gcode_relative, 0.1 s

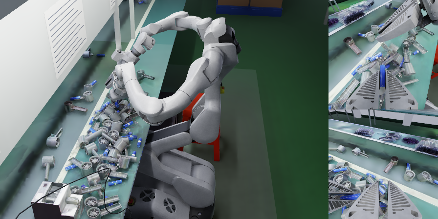R 322 -98 183, 63 26 -73, 40 -91 2, 25. L 256 -3 136, 32 -51 -80, -84 -54 0, 16. Base. Camera -227 1626 1234, 11 -82 -56, -99 -13 0

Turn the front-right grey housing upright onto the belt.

T1 G91 G1 X-14.4 Y-1.4 Z0.5 A-0.1 B0.2 C1.1 S24.4
T2 G91 G1 X15.3 Y-3.7 Z1.2 A-0.1 B-0.2 C3.0 S9.0
